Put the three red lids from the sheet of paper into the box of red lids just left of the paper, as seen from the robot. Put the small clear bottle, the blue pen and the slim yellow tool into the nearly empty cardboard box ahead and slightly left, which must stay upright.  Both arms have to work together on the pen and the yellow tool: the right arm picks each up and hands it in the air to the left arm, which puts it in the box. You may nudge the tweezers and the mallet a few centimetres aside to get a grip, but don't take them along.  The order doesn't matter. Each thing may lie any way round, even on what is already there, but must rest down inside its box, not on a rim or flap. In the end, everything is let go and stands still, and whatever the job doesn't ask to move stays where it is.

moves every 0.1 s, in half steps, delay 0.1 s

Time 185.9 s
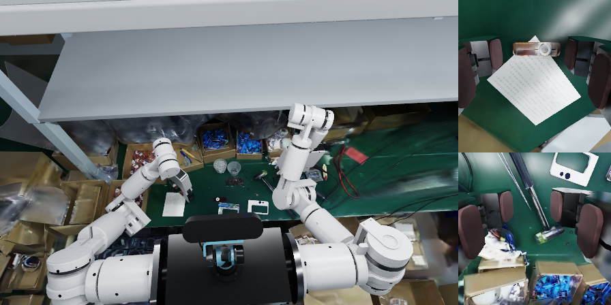C559 R557785383482598496403482484057e549739345 L438813381500600502573501431088e388754341

L502502502
L504502502502500498500
L504500504504500498500
L502500502504500498500
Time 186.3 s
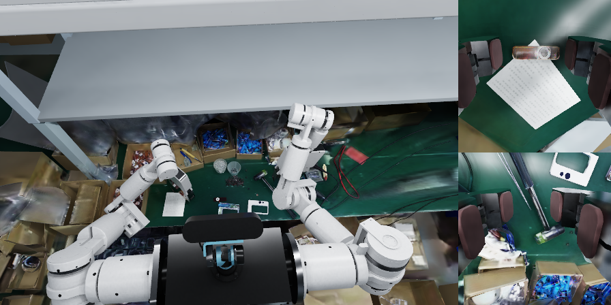C559 R557785383482598496403482484057e549739345 L439813382502600504573501431088e387755340

L502502502502500496500e505514488
Le507512490
hold
hold
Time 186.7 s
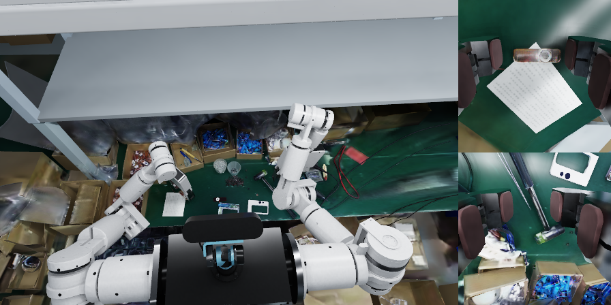C559 R557785383482598496403482484057e549739345 L439813383504600506573501431088e387757339

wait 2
L504506500
L506510498
L502512498
L500512500
L500510500500500500492
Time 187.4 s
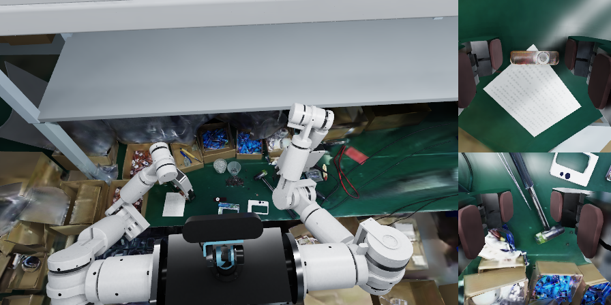C559 R557785383482598496403482484057e549739345 L440815383504600506573501431088e387758338

L500508500500500500492
L500504498500500500492
L500504498500500500492e513508493
L500504500500500500491e513510493
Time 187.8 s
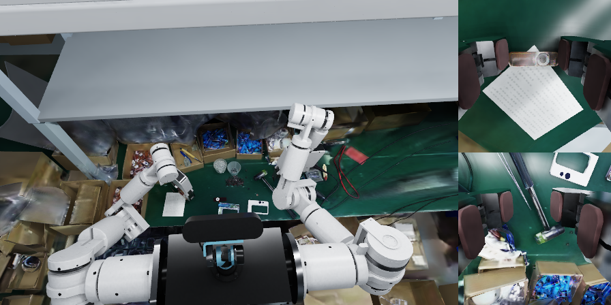C559 R557785383482598496403482484057e549739345 L440816383504600506573501432072e387758337

L502504498500500500490
L502504500500500500496
L498502498500500500492
L498502500
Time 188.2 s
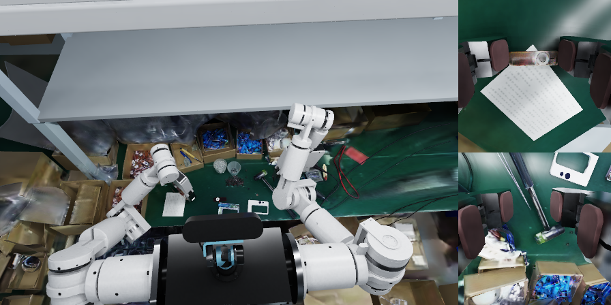C559 R557785383482598496403482484057e549739345 L440817382504600506573501432056e388759337

hold
L500498500
L500496500
L500494500e514502499
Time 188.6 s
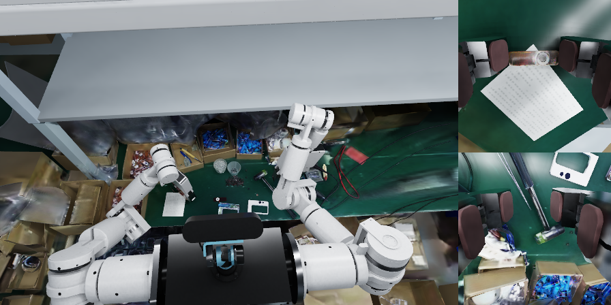C559 R557785383482598496403482484057e549739345 L440817382504600506573501432056e388760336

L500492500e514502499
L502484500
L500476500
L502478500
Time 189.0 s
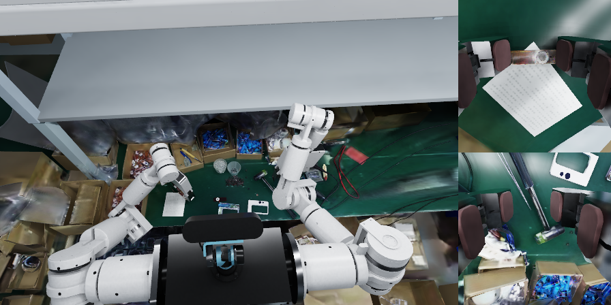C559 R557785383482598496403482484057e549739345 L440814382503600506573501432056e390760337

L502490502
hold
hold
hold
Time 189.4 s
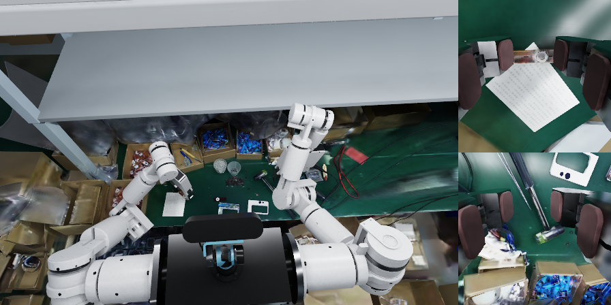C559 R557785383482598496403482484057e549739345 L440812382504600506573501432056e391758338

L498504500498496502532
L496508502494494506532
L498506502496496504509
L500504502
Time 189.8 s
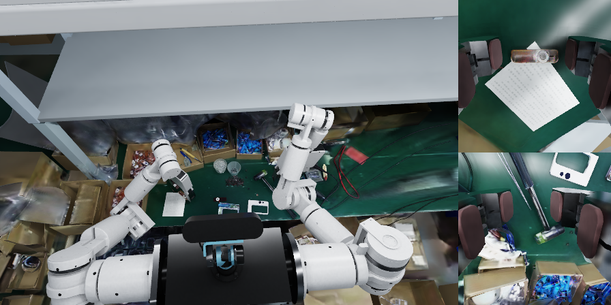C559 R557785383482598496403482484057e549739345 L439813382501600504575501433088e392758339

L500506500
L500508500
L500506500
L500506498
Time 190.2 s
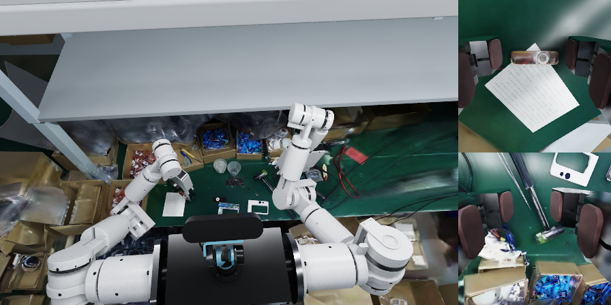C559 R557785383482598496403482484057e549739345 L440814383502600504575501434088e392758339

L500506500
L500504500
L500504500
L500506500
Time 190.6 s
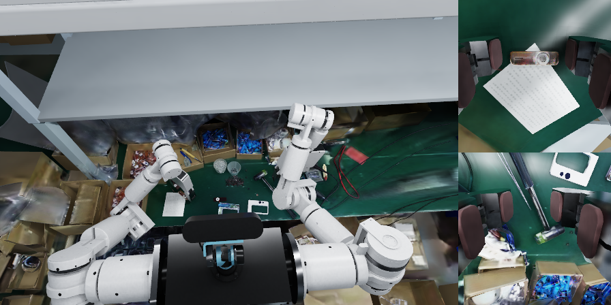C559 R557785383482598496403482484057e549739345 L440815383502600504575501434088e392758338

L500506500
L498504500
L498504500500500500494
L500506500500500500494
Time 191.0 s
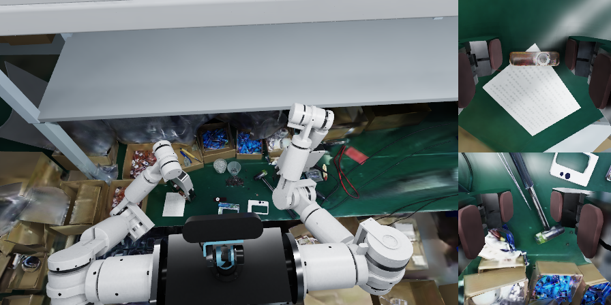C559 R557785383482598496403482484057e549739345 L440816383502600504575501434085e391758338

L500504500
L500504500500500500494
L500504498500500500494
L500502498500500500495
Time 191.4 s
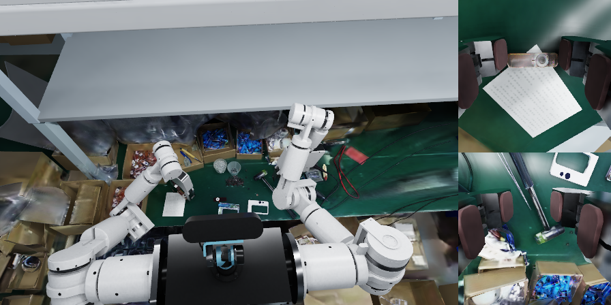C559 R557785383482598496403482484057e549739345 L439816383502600504575502434073e391759338

L500502498500500500493
L498500500500500500490
L498502500500500500492
hold
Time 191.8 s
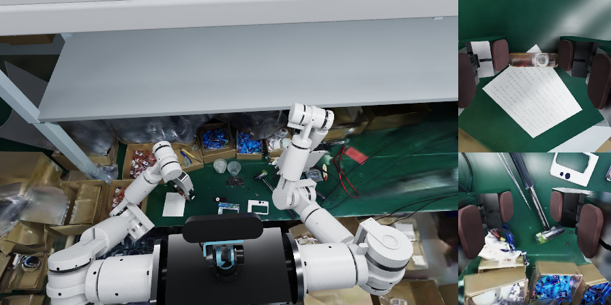C559 R557785383482598496403482484057e549739345 L439816383502600504575502434062e391759337

L500500500500500500495
L500500500500500500495
L500500500500500500507
hold
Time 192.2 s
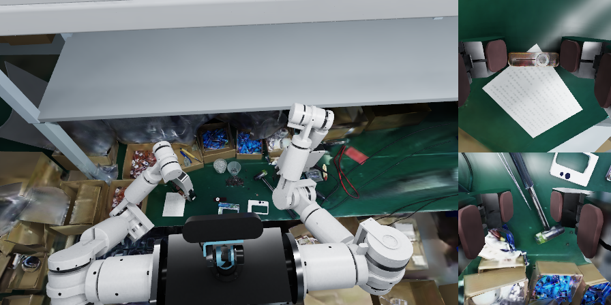C559 R557785383482598496403482484057e549739345 L439816383502600504575502434057e391759337

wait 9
L500498500
L500496500
L500492500
L500490500
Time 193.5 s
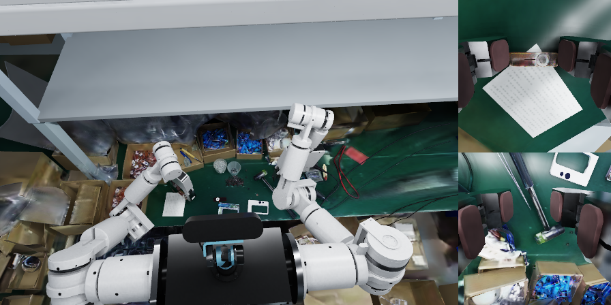C559 R557785383482598496403482484057e549739345 L439816383501600504575502434056e391759337

L500482500
L500474500
L502480502
L502492502
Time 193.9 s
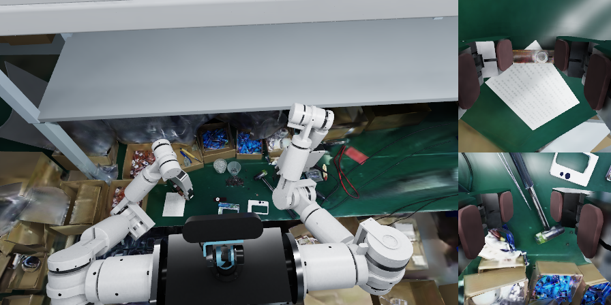C559 R557785383482598496403482484057e549739345 L439813382501600503575501434056e392758339

hold
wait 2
L493500491496500504492
L487502485491500507492
L489500487491500507500
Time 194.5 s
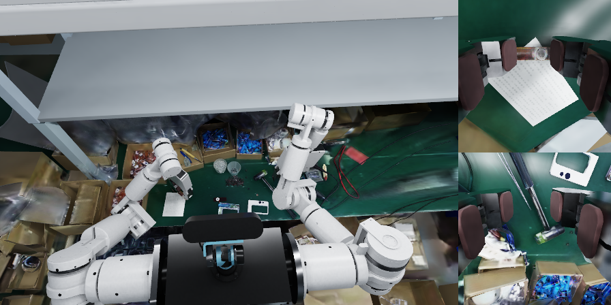C559 R557785383482598496403482484057e549739345 L438812381499600501575501434048e393756340

L489500487491500507500
L491500489491500507500
L494500494496500504500
L494500494496500504500e489488509
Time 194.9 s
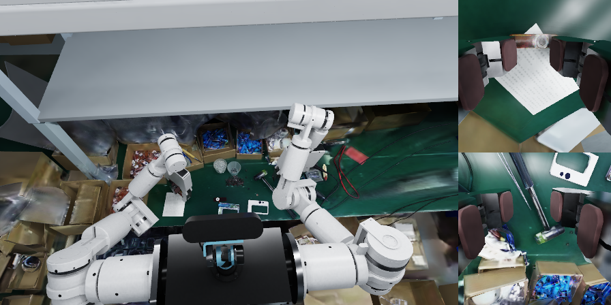C559 R557785383482598496403482484057e549739345 L436813379494600495575501434048e395754342

L493502491494500506500e489484511
L490502495496500506500
L492502493496500504500
L494502494
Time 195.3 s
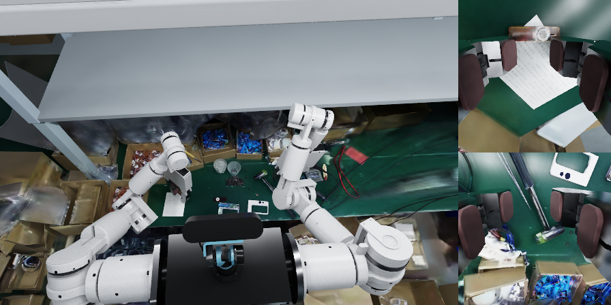C559 R557785383482598496403482484057e549739345 L434813377491599491575501434048e395752343

L494502494496500504500
L494502494e493488510
L496500496498500502500e489488509
L494500498498500504500
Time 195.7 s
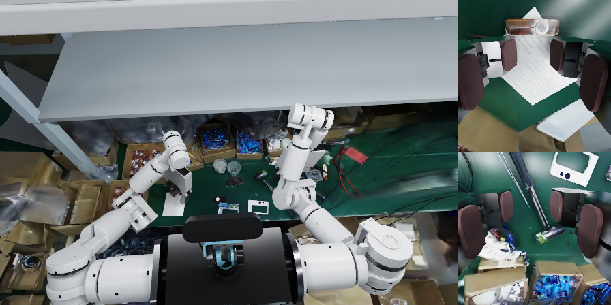C559 R557785383482598496403482484057e549739345 L434813375489599489575501434048e395750344

L496502498
L496502498498500502500
L496500496
L498500496498500502500
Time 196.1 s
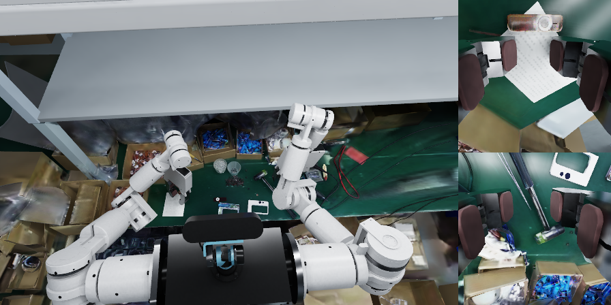C559 R557785383482598496403482484057e549739345 L432814375487598487575501434048e394749345

L498504498496500504500e495486510
L500504500496500504500e497482512
L498502504496500504500
L500504502496500504500
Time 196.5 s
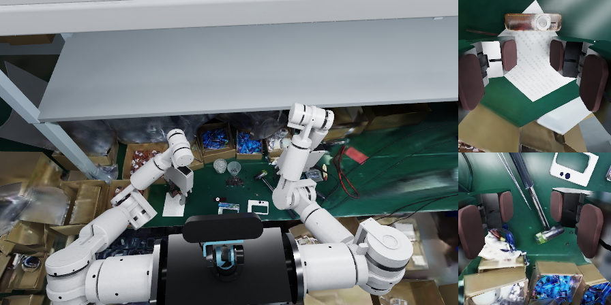C559 R557785383482598496403482484057e549739345 L432814374485598484575501434048e395747347

L502504500496500504500
L502504500
L500504502
hold
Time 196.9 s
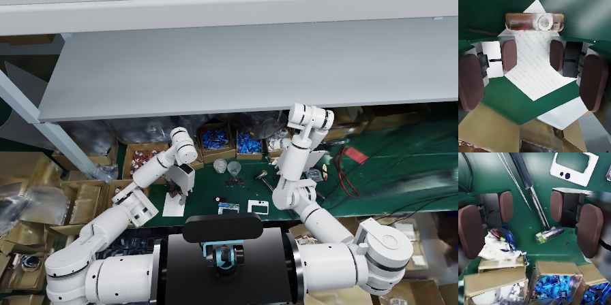C559 R557785383482598496403482484057e549739345 L432815375483597482575501434048e396746347

hold
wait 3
L502500502500500500492
L504498504500500500492
L504498506500512500500
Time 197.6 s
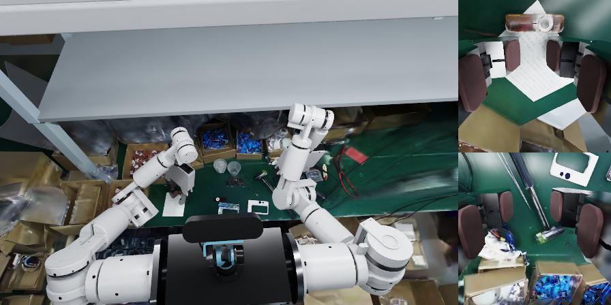C559 R557785383482598496403482484057e549739345 L432815375483597482575501434040e396745348

L503500508500522498500
L503500510500522500500
L502500506500514500500
L500500506500514500500
